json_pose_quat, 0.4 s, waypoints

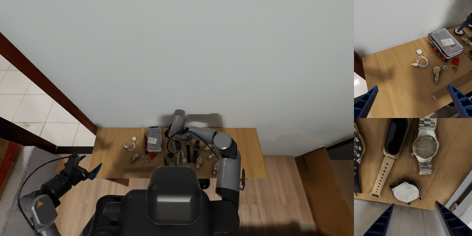R 480 -10 53, 27 10 -96, -34 94 0, 59. L 239 402 256, 74 -34 -58, -39 -92 4, 101. Camera 42 -38 1143, 45 0 -89, 0 -100 0
{"right": {"position": [0.480, -0.010, 0.053], "rotation": [0.145, -0.169, 0.975, 0.024], "gripper": 0.059}, "left": {"position": [0.239, 0.402, 0.256], "rotation": [0.110, 0.873, -0.169, 0.444], "gripper": 0.101}}

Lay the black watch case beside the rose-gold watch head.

{"right": {"position": [0.489, -0.022, 0.041], "rotation": [0.168, -0.253, 0.952, 0.043], "gripper": 0.060}}
